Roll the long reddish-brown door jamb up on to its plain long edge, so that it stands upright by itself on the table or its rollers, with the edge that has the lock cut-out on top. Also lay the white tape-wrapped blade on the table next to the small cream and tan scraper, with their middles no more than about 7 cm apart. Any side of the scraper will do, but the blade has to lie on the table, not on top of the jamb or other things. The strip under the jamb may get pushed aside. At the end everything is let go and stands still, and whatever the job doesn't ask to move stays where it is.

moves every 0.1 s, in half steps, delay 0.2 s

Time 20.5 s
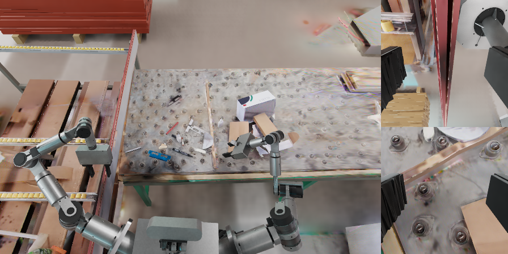C557 R555788394444581521543506590072e617775330 L394763345501590457600499502071e335709342

R395518522511480511500e438502509
R436510510506488506500e464502504
R476504501e486500503
R496500500
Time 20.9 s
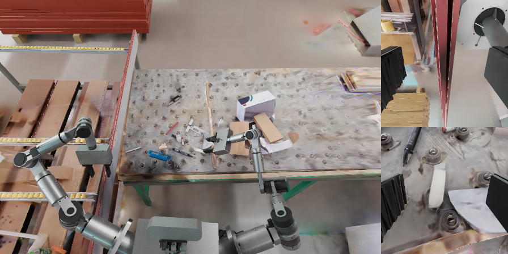C557 R529792401433572517525501597072e602777334 L394763345501590457600499502071e335709342

hold
hold
hold
R490508499500502502464
R482516499502506506464
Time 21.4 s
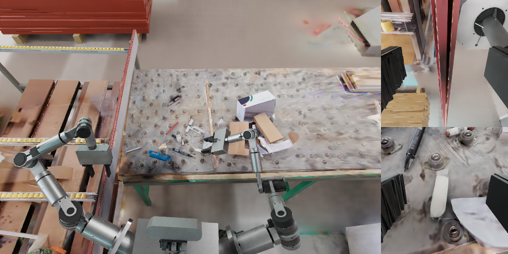C557 R527792401432572516523500597072e600777333 L394763345501590457600499502071e335709342

R480520497502506506489
R488514497
R488512497500502504500
R484516499500506506500
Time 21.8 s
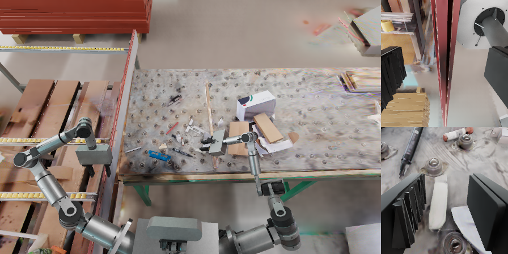C557 R524794402431569520526499597037e599780331 L394763345501590457600499502071e335709342

R482522497500506506500
R488514497
R496514498
R496516500
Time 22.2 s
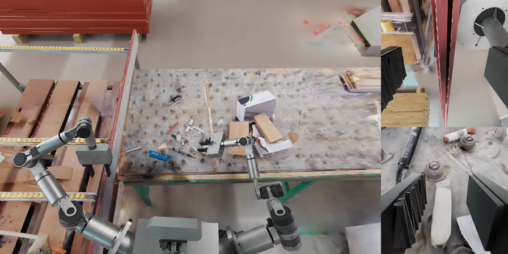C557 R520798402429567522530500596036e598783328 L394763345501590457600499502071e335709342

R496520500
R498522500
R500518500
R500512500
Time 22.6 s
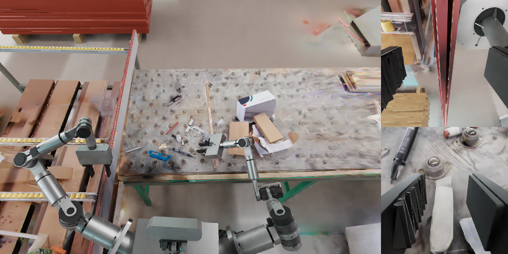C557 R520801402429566523530499595036e597784326 L394763345501590457600499502071e335709342

R500506500500500500475
R500502500500500500475
R500500498500500500493
hold
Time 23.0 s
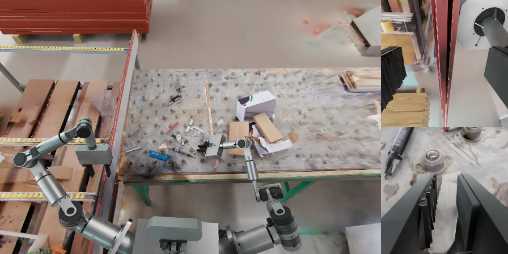C557 R519803402429566523530499595016e597784326 L394763345501590457600499502071e335709342

hold
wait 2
R502488500
R504476500
R504476500
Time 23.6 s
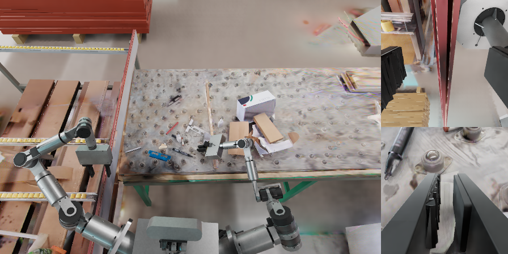C557 R519803402429566523530499595012e597784326 L394763345501590457600499502071e335709342

R506476500
R510476497
R512474497
R512474497
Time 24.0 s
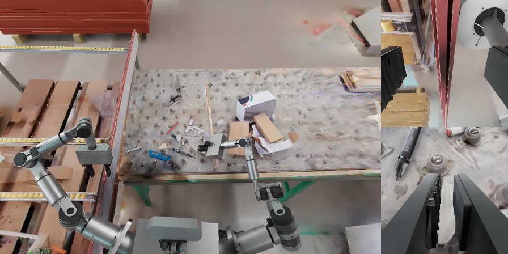C557 R521799401429567522529500596012e598783327 L394763345501590457600499502071e335709342

R512474497
R510480497
R506490500
hold
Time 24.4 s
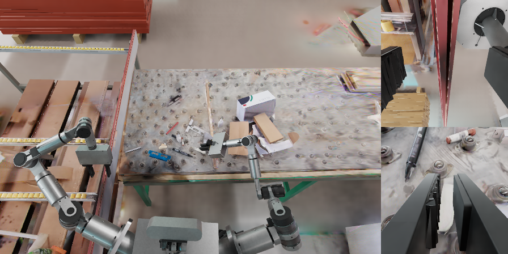C557 R523794400429567522529500596012e599782328 L394763345501590457600499502071e335709342

hold
hold
R494510502498504496524
R490522505495508490524
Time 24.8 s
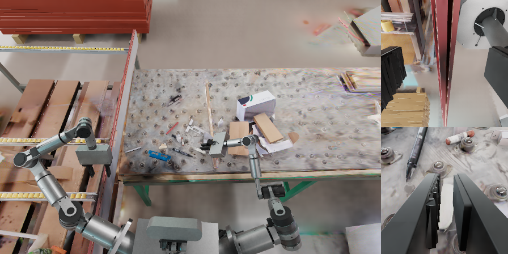C557 R524793400429567522529500596012e599782328 L394763345501590457600499502071e335709342

R490516503498506492500
R490514503498506494500
R490522505498508492500
R490516503498504494500
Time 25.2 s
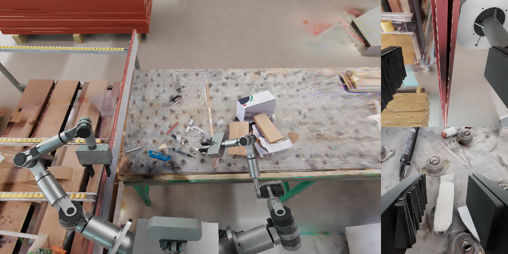C557 R523796401434571524534500594036e598782329 L394763345501590457600499502071e335709342

R490516503498504492500
R490520505497508490500
R492514502498506494500
R492514502
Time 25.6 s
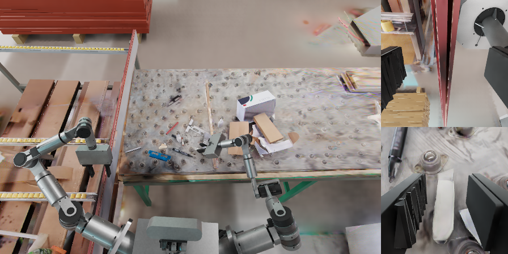C557 R521801402439575526539500592036e595781329 L394763345501590457600499502071e335709342

R492520502
R496518500
R500512498
R500506500500500500475
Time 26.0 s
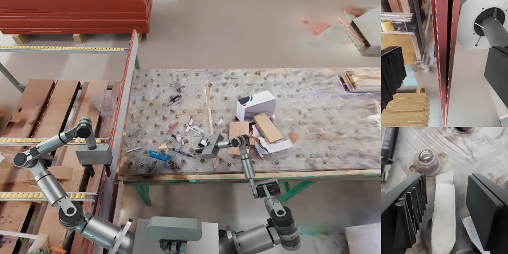C557 R519803403441576527541500591036e594782329 L394763345501590457600499502071e335709342

R500502500500500500475
R500500500500500500493
R500500500500500500494
R500500500500498500494
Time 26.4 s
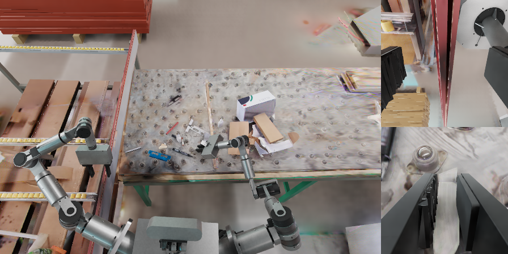C557 R519804403441576527541500591017e594782329 L394763345501590457600499502071e335709342

R502488500500498500504
R504476498
R504476498
R508476498
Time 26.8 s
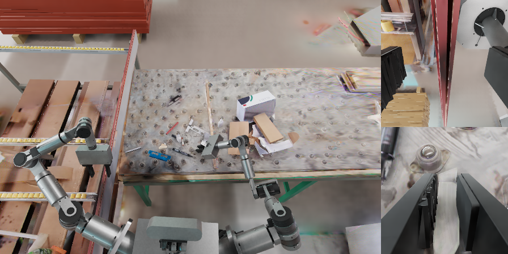C557 R519804402441577526540500592017e594782329 L394763345501590457600499502071e335709342

R510474497
R510474497
R512476495
R512476495
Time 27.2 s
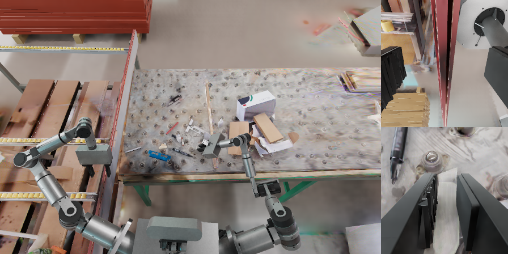C557 R521799401441577526540500592017e595780331 L394763345501590457600499502071e335709342

R510480497
R504490500
hold
hold
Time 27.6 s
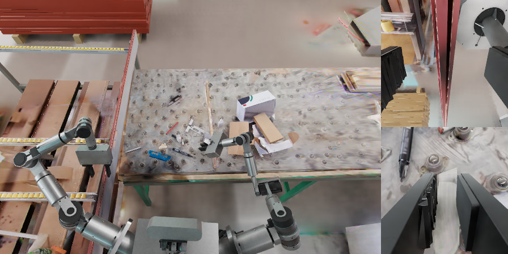C557 R523795400441577526540500592017e596779332 L394763345501590457600499502071e335709342

hold
R486502503500504500500e490500501
R450506507500512500500e468502500
R408510509498520502500e440502497
R372506505500524506500e417500493
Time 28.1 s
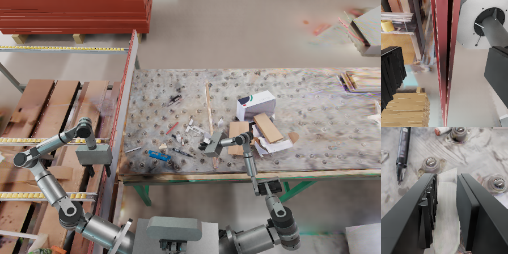C557 R520794401442577528543500590017e593779332 L394763345501590457600499502071e335709342

R346496497506526508500e405498485
R335484485511524509500e401492480
R336468471515518513500e404490475
R354460462515514515500e418488473
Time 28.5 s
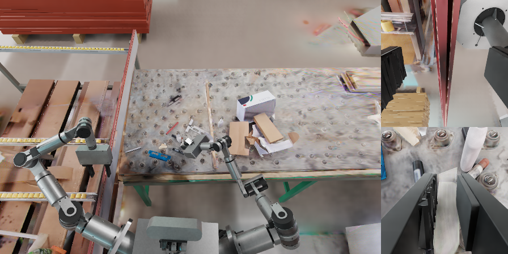C557 R492795403445573541561501579017e576779329 L394763345501590457600499502071e335709342

R386462462513508513500e439488477
R430474474508502508500e463492486
R475490489e486496495
R496498498
